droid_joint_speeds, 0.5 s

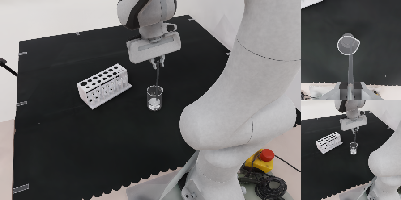R joints -7 0 11 -136 -3 113 45, 407 16 236, -38 -8 -92, 11 -99 4, 7. Camera -231 298 742, 66 -26 -71, -35 -94 2

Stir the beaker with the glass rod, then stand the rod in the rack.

[-0.02, 0.08, 0.00, 0.11, 0.05, -0.11, 0.00, 1.00]
